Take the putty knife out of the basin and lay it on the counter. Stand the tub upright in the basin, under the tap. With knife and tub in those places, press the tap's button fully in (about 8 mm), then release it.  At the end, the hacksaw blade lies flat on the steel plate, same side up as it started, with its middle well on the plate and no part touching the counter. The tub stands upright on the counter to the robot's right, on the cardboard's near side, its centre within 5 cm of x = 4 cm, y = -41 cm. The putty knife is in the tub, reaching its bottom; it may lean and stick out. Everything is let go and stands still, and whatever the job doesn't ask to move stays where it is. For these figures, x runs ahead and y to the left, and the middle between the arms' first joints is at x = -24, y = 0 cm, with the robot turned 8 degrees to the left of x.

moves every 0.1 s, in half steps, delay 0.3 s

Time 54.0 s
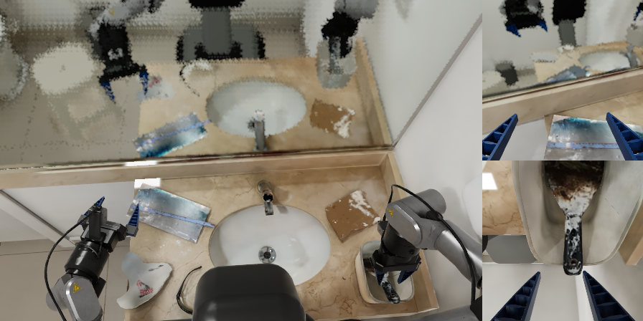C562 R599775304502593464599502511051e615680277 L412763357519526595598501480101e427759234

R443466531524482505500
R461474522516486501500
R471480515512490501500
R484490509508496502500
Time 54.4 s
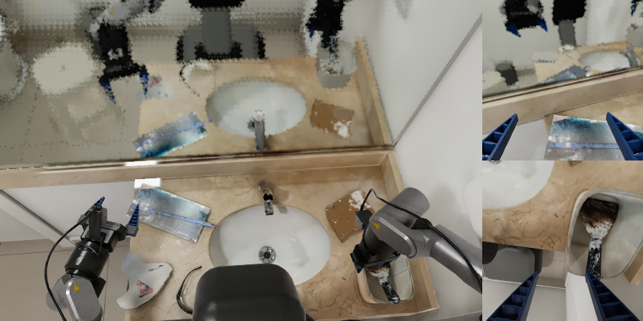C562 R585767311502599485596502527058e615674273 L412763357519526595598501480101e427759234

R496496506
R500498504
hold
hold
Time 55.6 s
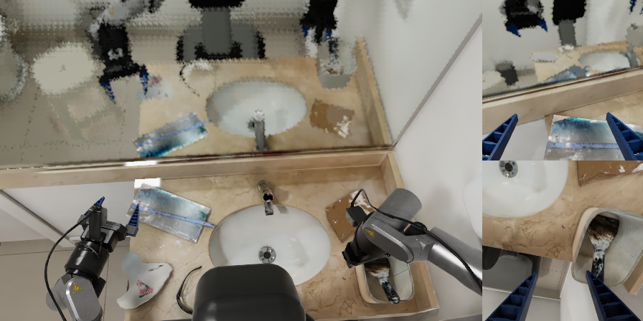C562 R580764314502600492595501532059e615673272 L412763357519526595598501480101e427759234

hold
hold
hold
hold
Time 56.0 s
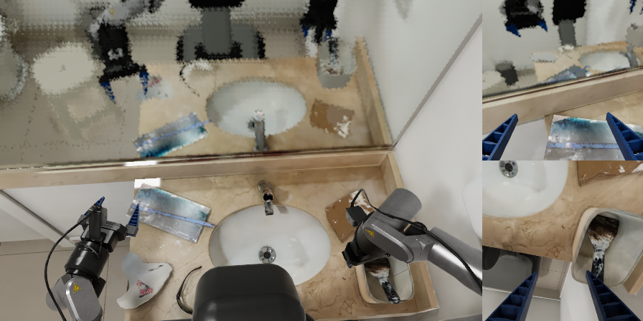C562 R580764314502600492595501532059e615673272 L412763357519526595598501480101e427759234

done
